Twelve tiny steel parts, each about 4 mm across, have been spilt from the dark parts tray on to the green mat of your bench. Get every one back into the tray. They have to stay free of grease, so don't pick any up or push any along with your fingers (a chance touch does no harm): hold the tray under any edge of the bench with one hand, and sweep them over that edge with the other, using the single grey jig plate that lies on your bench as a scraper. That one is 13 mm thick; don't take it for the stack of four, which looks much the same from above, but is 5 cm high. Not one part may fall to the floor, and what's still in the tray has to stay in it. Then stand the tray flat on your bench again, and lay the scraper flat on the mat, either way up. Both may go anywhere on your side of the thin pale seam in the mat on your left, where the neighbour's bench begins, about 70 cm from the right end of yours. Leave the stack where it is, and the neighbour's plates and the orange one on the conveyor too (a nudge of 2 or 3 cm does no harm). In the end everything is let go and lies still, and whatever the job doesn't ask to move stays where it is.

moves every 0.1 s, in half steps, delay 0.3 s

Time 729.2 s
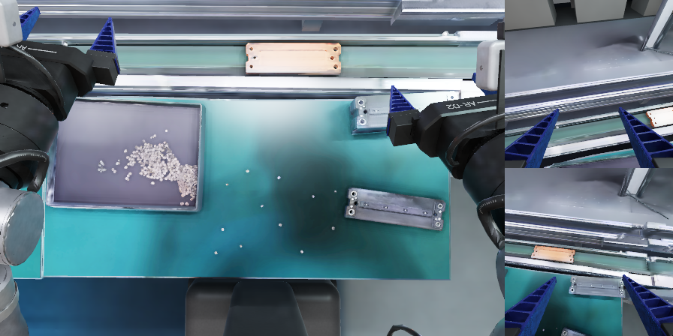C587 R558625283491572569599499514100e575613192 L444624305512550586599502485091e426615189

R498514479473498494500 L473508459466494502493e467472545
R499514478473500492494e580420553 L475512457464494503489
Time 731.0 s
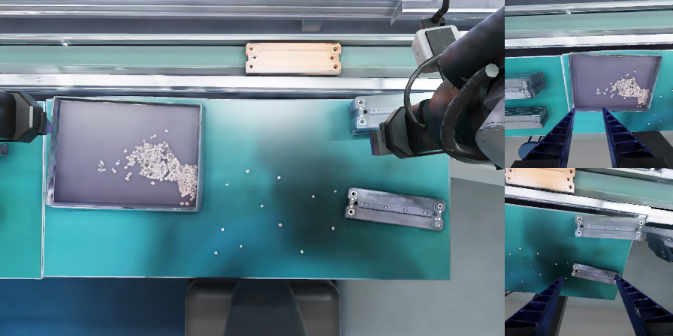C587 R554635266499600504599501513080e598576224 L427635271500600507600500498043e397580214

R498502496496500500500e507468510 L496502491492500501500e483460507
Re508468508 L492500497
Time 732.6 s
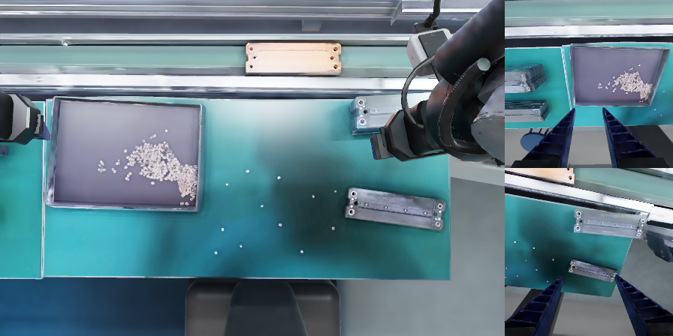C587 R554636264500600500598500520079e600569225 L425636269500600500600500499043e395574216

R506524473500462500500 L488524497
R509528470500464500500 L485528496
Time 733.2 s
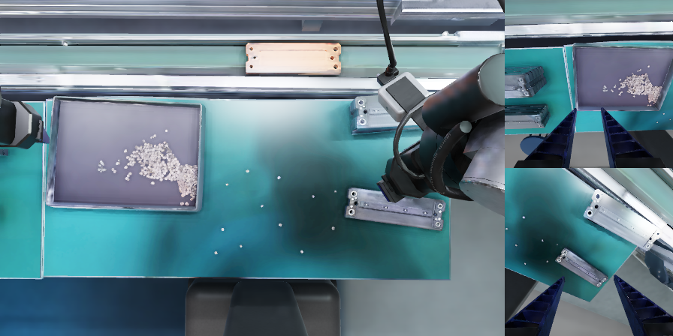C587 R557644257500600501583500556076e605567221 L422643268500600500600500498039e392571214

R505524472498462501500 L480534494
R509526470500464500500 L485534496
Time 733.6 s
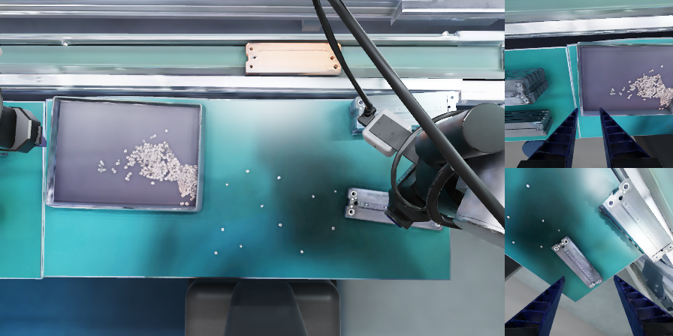C587 R559649251500600500562500578076e608566219 L418650268500600501600500497034e391571212

R505524472500464500495 L489524496500502500500
R506522473500470500495 L492520497
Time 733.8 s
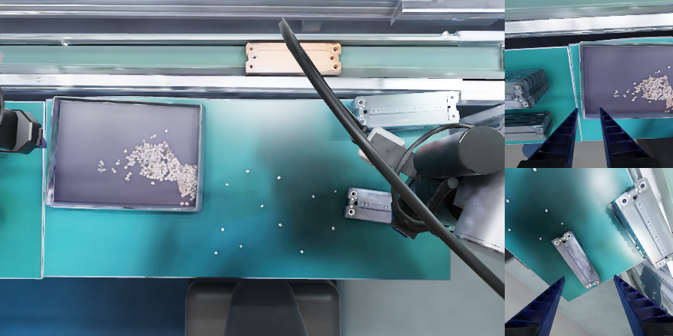C587 R559651249500600501554499584076e609566217 L417652268500600500600500497034e391571212

R504516479498478501500 L494516496
R504514483498482501500 L495512498
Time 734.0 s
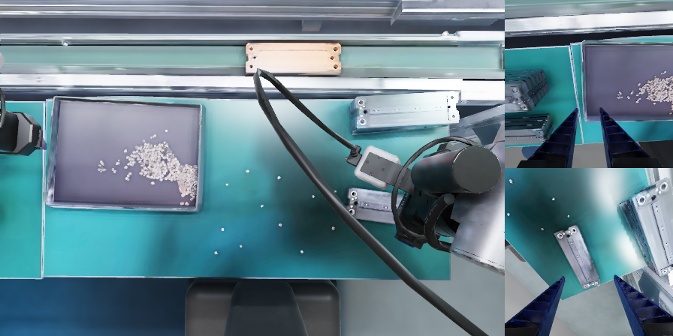C587 R560654246500600501540499592074e610567216 L415655267500600501600500496034e391572211

R504512485500484500500 L497510497
R503510486500486500500 L499508498
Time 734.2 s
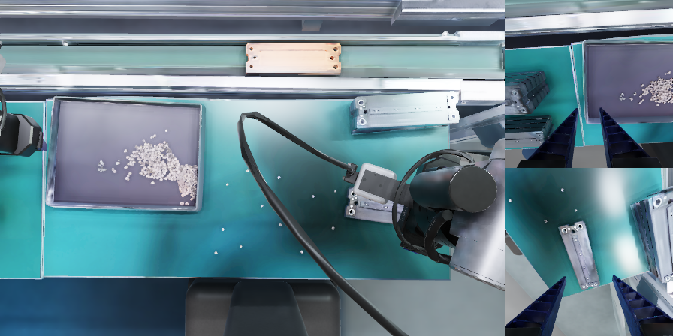C587 R560655244500600501533499594072e611567215 L415656267500600501600500496034e391573211

R502510488500486500500 L498508496
R502508490500490500500 L499508498500502500500
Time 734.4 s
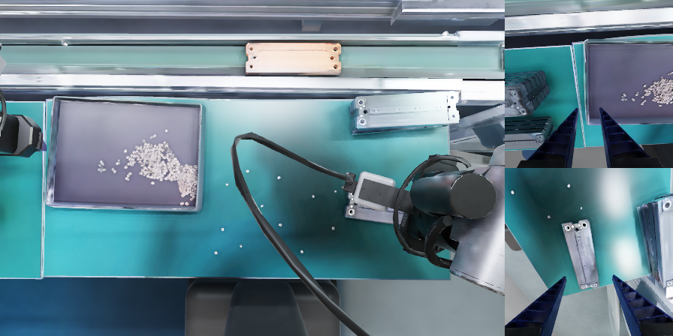C587 R561657243500600501526499597072e611567214 L414657267500600501600500496034e391573211

R502508488498490501500 L497508497
R502508488498488501500 L497510497
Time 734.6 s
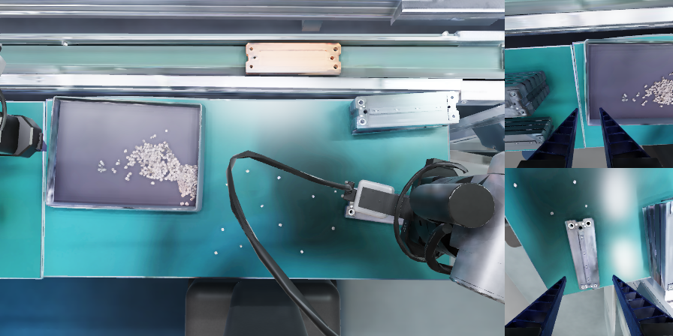C587 R561658242500600501521499598072e612567213 L414658267500600501600500496034e391573211

R502506490500492500500 L497508497
R499504494e501510493 L499506498
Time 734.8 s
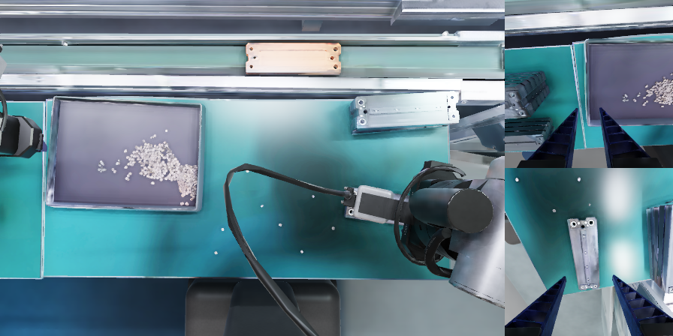C587 R561658241500600500518500598072e612567213 L414658267500600501600500496034e391573210

R498502496e500510496
R497500497
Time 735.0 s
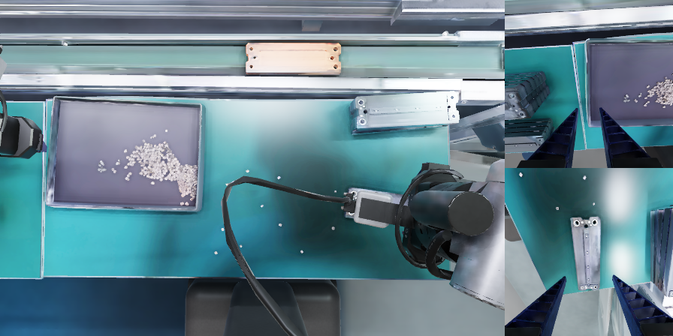C587 R562659241500600500515500599072e612567213 L413659267500600501600500496034e391573210

hold
hold
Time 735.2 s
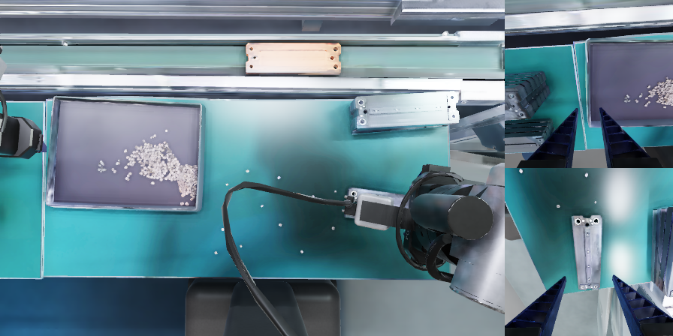C587 R562659240500600501515499599072e612567212 L413659267500600501600500496034e391574210

hold
hold
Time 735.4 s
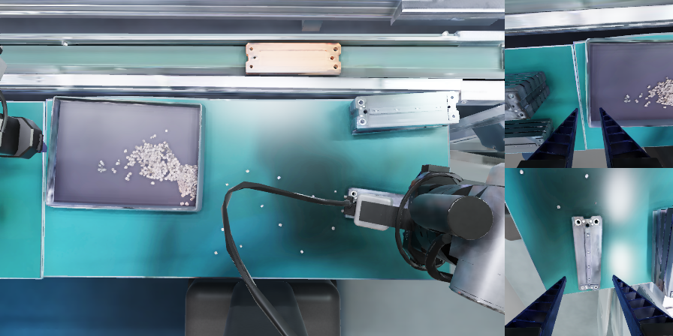C587 R562659240500600500515500599072e612568212 L413659267500600501600500496034e391574210

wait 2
R502522499 L501520502
R502542499 L501538502500498500500
R505534496 L499530498
R504528498 L497522499
R503530501 L499524503
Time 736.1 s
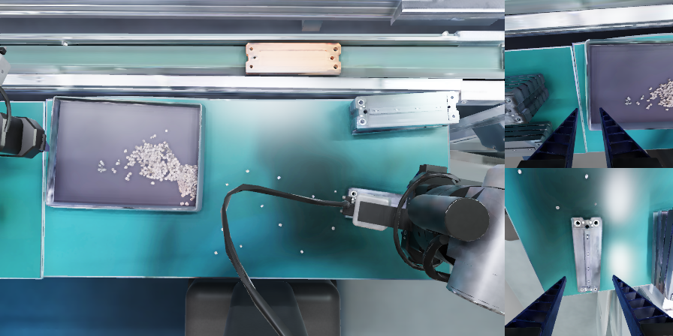C587 R562662241500600501514499599072e612569212 L413662267500600501600500495034e392575211

R501532497 L501526497
R501526497 L499520498
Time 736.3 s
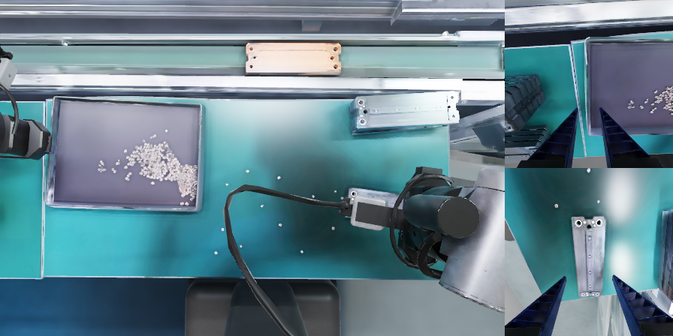C587 R562665240500600501514499599072e611571211 L413665267500600501600500496034e393577211

R502520499 L500514500
R504514498 L500508500
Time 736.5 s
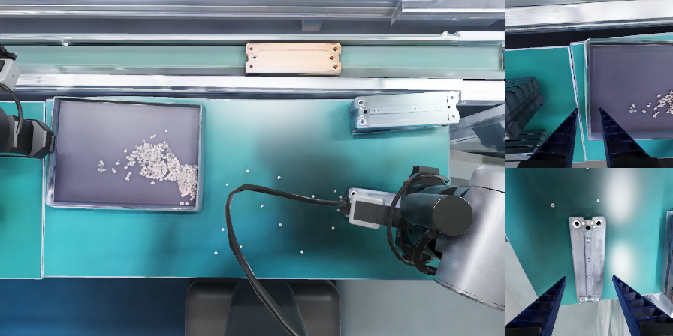C587 R562668240500600501514499599072e611572211 L413668267500600501600500496034e394578211

R502512499 L500508500
R501512497 L500510500
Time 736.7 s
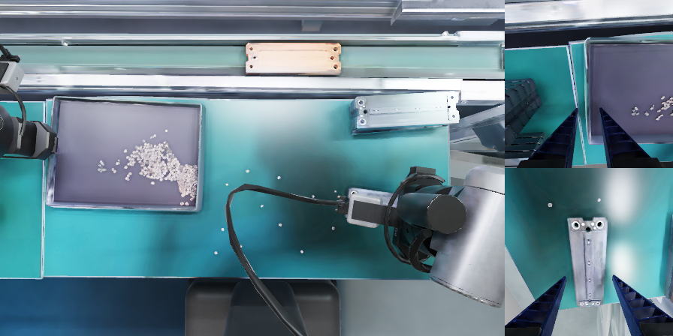C587 R562671240500600501514499599072e610574211 L413670267500600501600500496034e394579211

R502514499 L500512500
R502514499 L500512500
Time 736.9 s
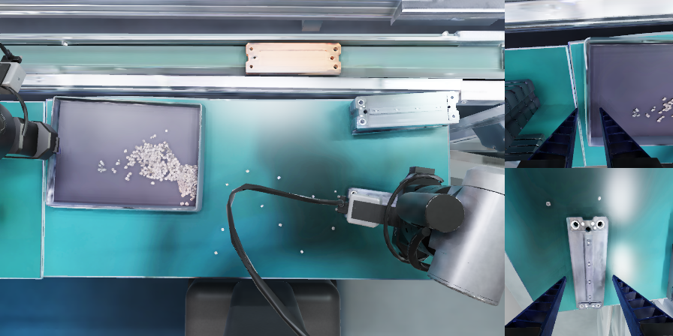C587 R562672240500600501514499599072e610574211 L413670267500600501600500496034e394579211

R502512499 L499510498
R502508499499502498460 L499506498498498501466
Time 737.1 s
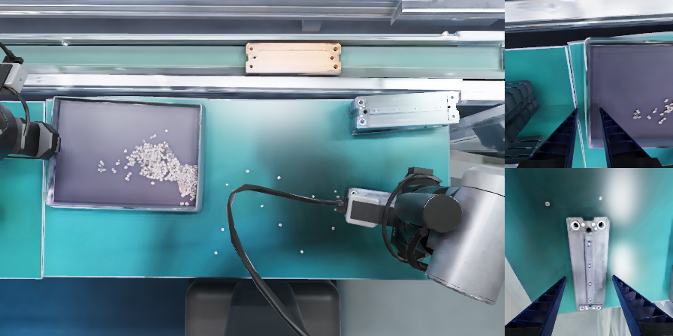C587 R562672240500600501514499599072e610575211 L413671267500600501600500496034e395580211

R502504499499502498460 L500502500498498501466
R500502500500500500460 L501498502500500500480
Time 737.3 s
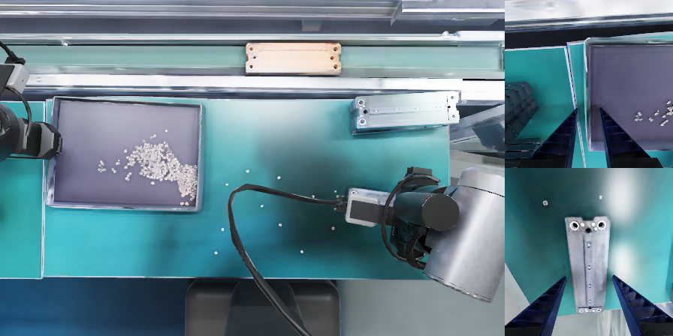C587 R562674240500600501514499599072e610576211 L413673267500600501600500496034e395580211

R500502500500500500460
R500502500500500500460
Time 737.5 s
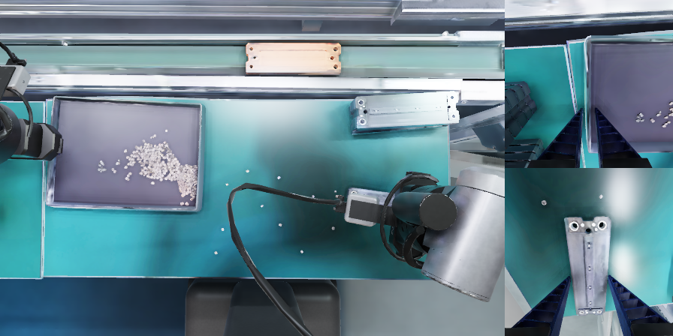C587 R562674240500600501515499599055e609576211 L413673267500600500600500497012e395581211

R500502500500500500460
hold
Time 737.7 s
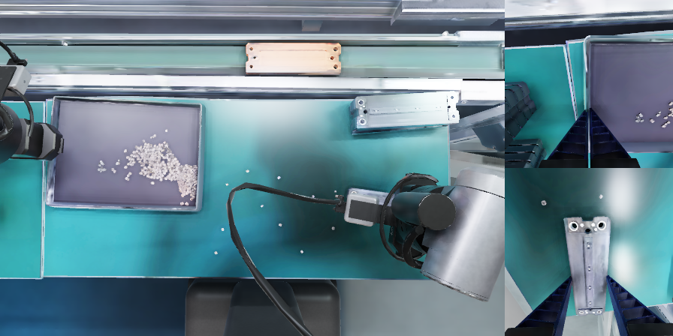C587 R562674240500600500515499599053e609576211 L413673267500600500600500497004e396581211

hold
hold
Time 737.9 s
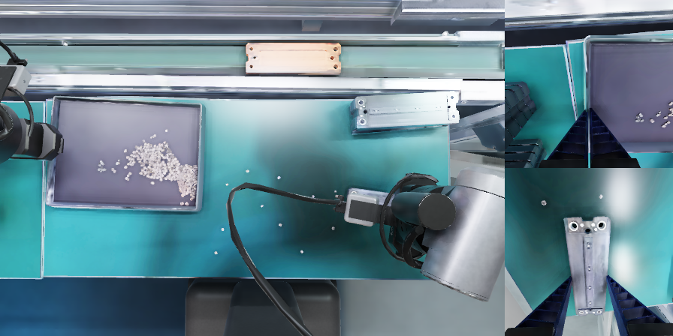C587 R562674240500600501515499599053e609576211 L413673267500600500600500496004e395580211

hold
R500486500 L499480498
R500470500500502500490 L499462498
R497470503500512500490 L501464478
R491478508503520501490 L501476458
R490490507500522500490 L498492435
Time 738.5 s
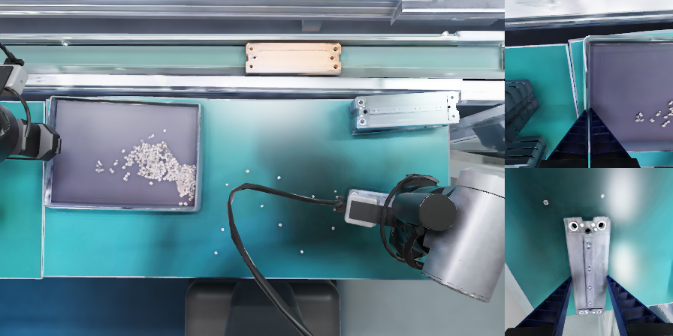C587 R562673239500600500515500599053e610575211 L413671266499600500600501497004e394579211

R487494506500522500490 L500498430
R490496507502522499490 L501502428
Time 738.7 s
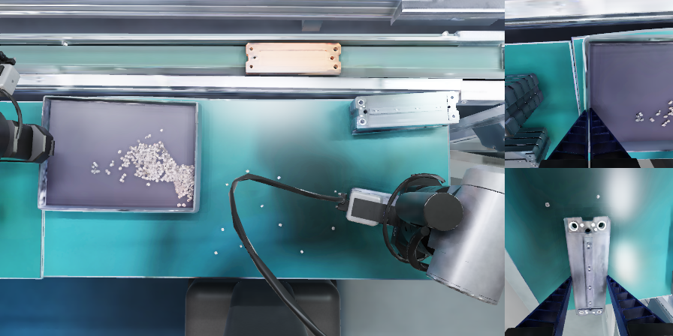C587 R562670240500600500521500598053e610574211 L412667264499600500600501497004e392577209

R491496508503522501490 L500500430
R490498507501522502490 L500500430
